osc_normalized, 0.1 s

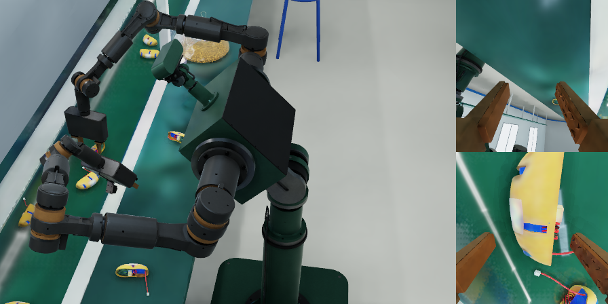R 700 -197 26, 0 1 -100, -98 22 0, 61. L 470 72 125, -38 -44 -82, 87 -47 -16, 36. Base. Camera -48 1417 1331, 13 -78 -61, -99 -16 0

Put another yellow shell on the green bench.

[-0.001, 0.000, -0.011, 0.000, 0.000, 0.000, -0.68, 0.004, 0.005, -0.005, -0.010, -0.028, -0.038, -0.01, 0.000, 0.000, 0.000]
